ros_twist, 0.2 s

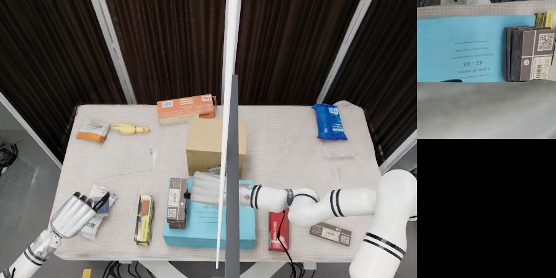R 325 47 233, 1 13 -99, 7 99 13, 66, tips -21 81 131, -34 135 145, -31 76 88, -43 78 70, -59 76 60. L 300 362 207, 56 -34 -76, 43 -66 61, 88, tips 2 72 139, 15 145 149, 19 75 87, 34 77 76, 49 78 63. Camera -33 17 1200, 49 2 -87, 3 -100 -1

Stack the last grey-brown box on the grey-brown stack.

right_twist: {linear: {x: 0.002, y: -0.149, z: 0.000}, angular: {x: 0.22, y: 0.00, z: -0.09}}
right_gripper: {position: 0.073}
right_thumb: {thumb_x: 0.000, thumb_y: 0.000, thumb_z: 0.000}
right_index: {index_x: 0.000, index_y: 0.000, index_z: 0.000}
right_middle: {middle_x: 0.000, middle_y: 0.000, middle_z: 0.000}
right_ring: {ring_x: 0.000, ring_y: 0.000, ring_z: 0.000}
right_little: {little_x: 0.000, little_y: 0.000, little_z: 0.000}
left_twist: {linear: {x: 0.000, y: 0.000, z: 0.000}, angular: {x: 0.00, y: 0.00, z: 0.00}}
left_gripper: {position: 0.090}
left_thumb: {thumb_x: 0.000, thumb_y: 0.000, thumb_z: 0.000}
left_index: {index_x: 0.000, index_y: 0.000, index_z: 0.000}
left_middle: {middle_x: 0.000, middle_y: 0.000, middle_z: 0.000}
left_ring: {ring_x: 0.000, ring_y: 0.000, ring_z: 0.000}
left_little: {little_x: 0.000, little_y: 0.000, little_z: 0.000}
